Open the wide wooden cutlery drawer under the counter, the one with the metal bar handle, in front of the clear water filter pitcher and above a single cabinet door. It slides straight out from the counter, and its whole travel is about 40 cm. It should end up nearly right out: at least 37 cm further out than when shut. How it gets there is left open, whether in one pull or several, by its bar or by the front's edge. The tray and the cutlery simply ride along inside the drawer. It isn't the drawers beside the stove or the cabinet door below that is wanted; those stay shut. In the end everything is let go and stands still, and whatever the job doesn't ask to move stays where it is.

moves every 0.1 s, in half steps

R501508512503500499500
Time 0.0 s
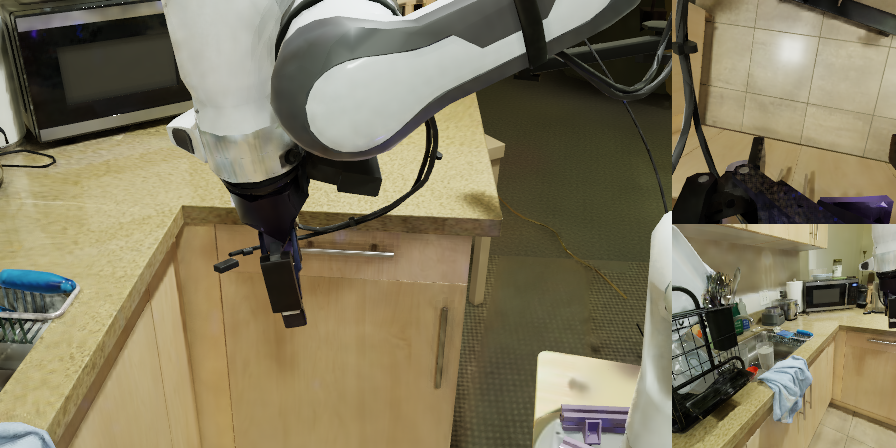C529 R489606404515597518508517402088e597516390

R502514521506500501500
R504530545513500502500
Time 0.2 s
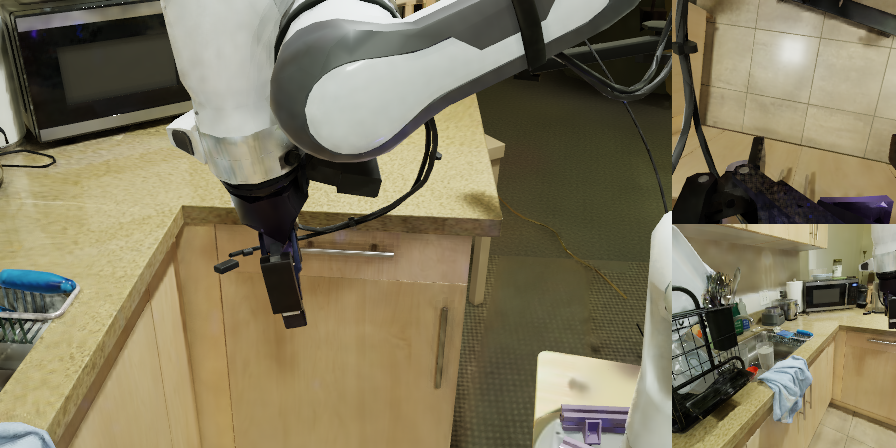C529 R489607405515597519509518402088e597516390

R506542564517500502500
R509554579521502502500
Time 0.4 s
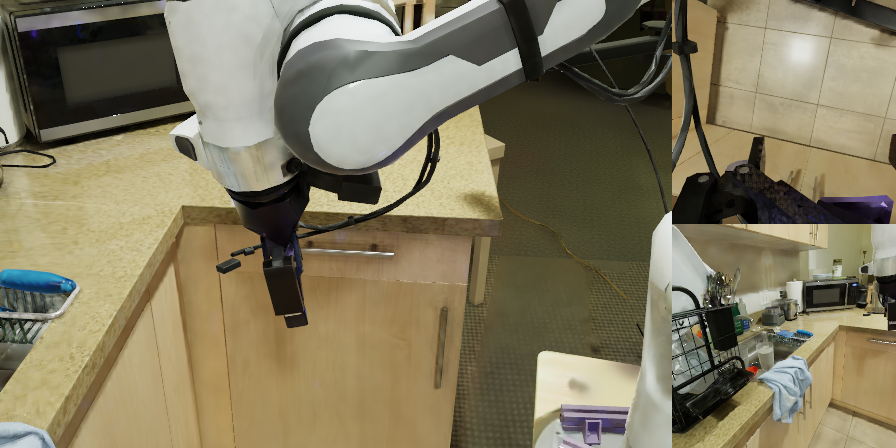C529 R489609410515596523509522403088e596516390

R511560584523502503500
R511560584522502505500
